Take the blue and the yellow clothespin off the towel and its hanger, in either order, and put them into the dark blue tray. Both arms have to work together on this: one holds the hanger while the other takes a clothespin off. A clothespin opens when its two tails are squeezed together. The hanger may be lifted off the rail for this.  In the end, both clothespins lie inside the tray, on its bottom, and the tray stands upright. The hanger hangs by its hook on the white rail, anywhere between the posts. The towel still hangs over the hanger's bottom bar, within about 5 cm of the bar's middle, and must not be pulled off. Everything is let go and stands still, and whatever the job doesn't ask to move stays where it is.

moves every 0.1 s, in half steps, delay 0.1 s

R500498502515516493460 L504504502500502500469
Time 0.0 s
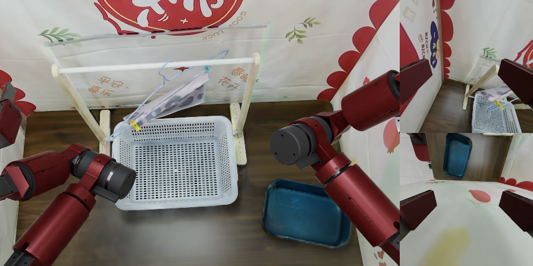C568 R602691328503600503491498600091e553679325 L395677346489545589594476523092e438703318

R500498504529532486460 L508510505498502502469
R498498504535538482468e429508455 L516520507496504502490
R496498504539542481481e414516444 L523530510496508504500
R490498505540540479494 L533540514496512506500e546536471
R492502505539542481500 L541548517494514506500e555544464
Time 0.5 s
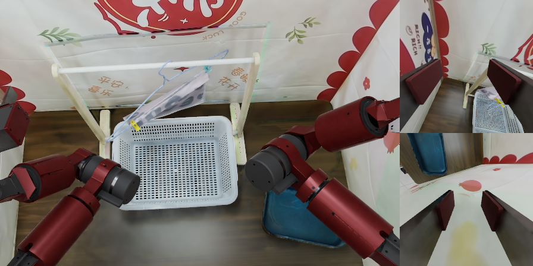C568 R603689330523593529521466592038e541683318 L399681348492546588596479520061e441707316

R490504505539542481500 L549556515492516503500
R487506507539542481500e476608468 L551562516492518505500
R477512508539540483500e501630480 L553566512489524507500
R475518510539540483500 L550564508490528505500
R446538522537520493500 L548564503488532505500
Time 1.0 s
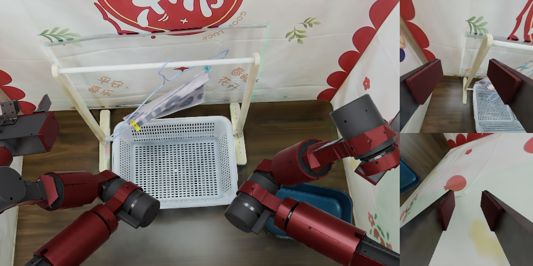C568 R598688332553570547544429556037e532707308 L411696351504552585599486504061e451718308

R420556530534498502500e526620468 L548564499488534505500e520520477
R401570535523474514500e524598468 L542558497492532505500e520518477
R393582537513458521500 L542554495494532506500
R387582540514452523500 L538552495497534508500
R387582540514452523500 L534548494503534510500
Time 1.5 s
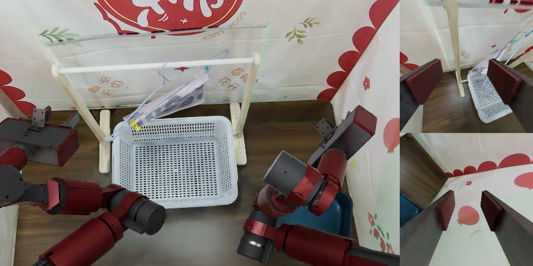C568 R574703342537560572545421542037e536736296 L422710351526558577596492474061e454725302

R387578536513454521500 L532546494507532511500
R385578534513452519500 L530546494509532511500e512532471
R386572528511452517500 L528542494511530511500e512528471
R386566520509454513500 L528538494511530509500
R385552514506454504500 L526538494511530511500
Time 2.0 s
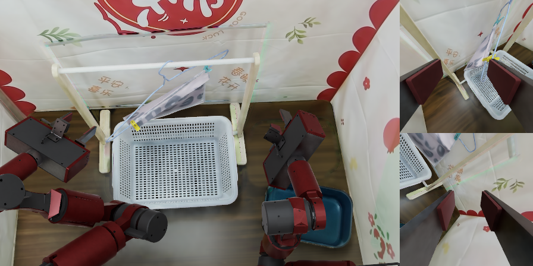C568 R542722352489551585539423551037e543758274 L430721349542556571584506446061e454735296

R383546510504454500500e512526445 L526536494513528511500
R383538504502456496500e497510460 L525536494513528511500
R384530500501456492500 L523534494511528511500
R378520493499456484500 L516526495508518507500e503512484
R381512488497458480500e465468520 L512516499504510502500e511500491
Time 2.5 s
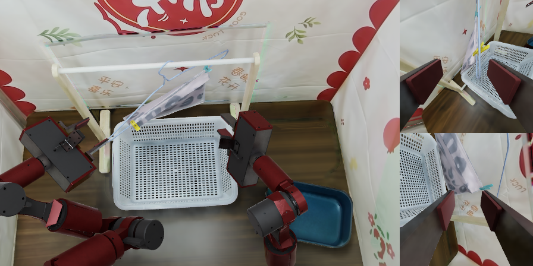C568 R509731354456550574511421560037e546764265 L436729348554553566566523428061e452744290

R377502481496456474500e448450528 L508510499
R377494475494456470500 L502506500
R431494485497476482500e481466541 L502502500e506494500
R439490484497480480500
R455496487499484482500e489472537 L504502500e504496498
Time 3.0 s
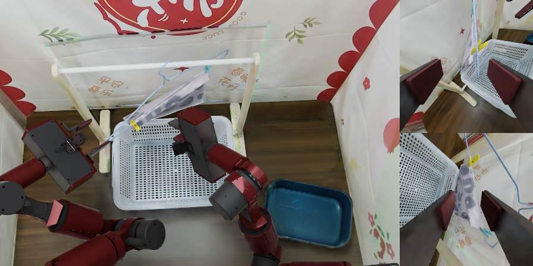C568 R481731349446564555472425560037e537753274 L437731347555552565563525427061e453744289

R437486482499478480500 L504504500
R439494482498476478500
R455490487497484484500
R480494495499494492500
R496498498e503496510
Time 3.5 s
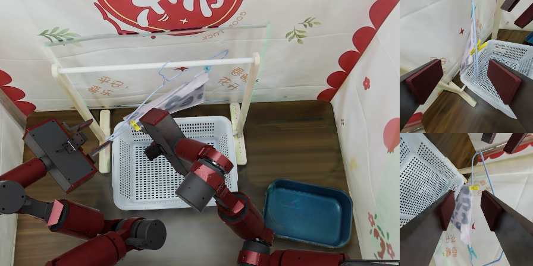C568 R467729345449573545451432554037e532743282 L437731347556552565563524426061e454743289

R502504500e507502509
R504504500
hold
hold
R495506508498498500500 L508516503500500500489
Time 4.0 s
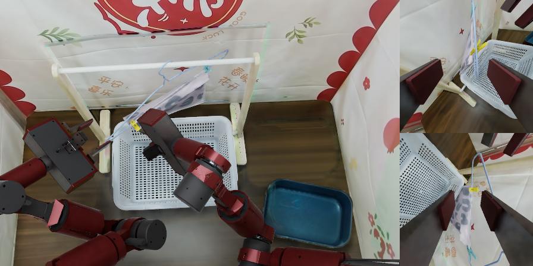C568 R467729345449573545450432554037e532742283 L437731347556552565563524426061e455744288

R489512515496496500500 L516530507500500500489
R484516521496494500500 L524548508498500500483
R482518525496492500500 L529558510498500498485
R482516523496494500500e516496529 L526550508498500498481
R485514519496496502500e518496531 L522542506498500500484
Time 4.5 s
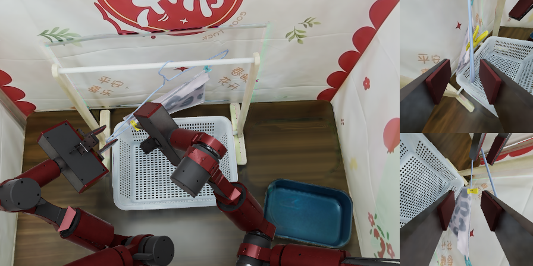C568 R463733350447575539447434554037e532741285 L443743350556552564564523426028e459748278

R495508512 L512522503498500500472
L504508498498500500476
hold
hold
hold
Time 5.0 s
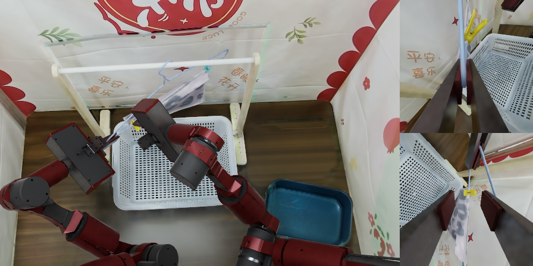C568 R462734351446575538447434554037e534741289 L444745350556553564563523426004e461749275

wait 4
R492508505500498500500
R485514511500496498500
R483518513
R483520511500498500500
R485520509e515506513
R487520509e517506517
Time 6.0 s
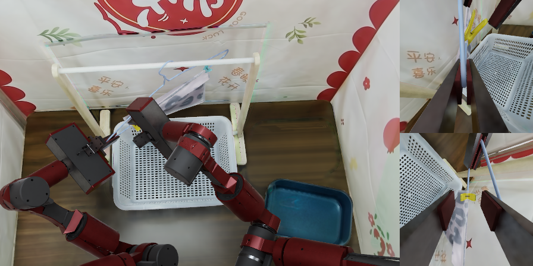C568 R458738354445575537446435553037e535741289 L444745350556553564563523426004e461749275

R494510506500500500480
R498500500500500500480
R500496500500500500476
R500498500500500500481
R500498500500500500494
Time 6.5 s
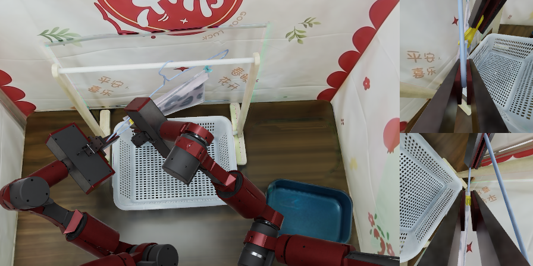C568 R457740355446575537445435553006e537741291 L444745350556553564563523426004e461749275

R500500500500500500494e507500509
R498500500500500500494e507500509
hold
hold
hold
